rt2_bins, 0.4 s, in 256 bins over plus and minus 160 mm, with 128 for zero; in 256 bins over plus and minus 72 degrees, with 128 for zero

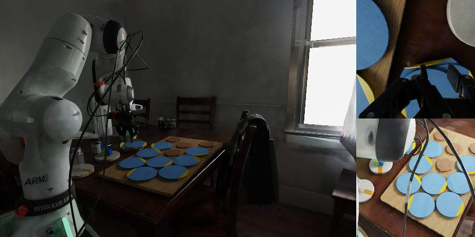R 491 398 72, 0 0 -100, -52 86 0, 36. Camera -123 -622 437, 69 69 -21, 70 -71 -4

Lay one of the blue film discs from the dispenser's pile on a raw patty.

0 128 128 128 128 128 182 153
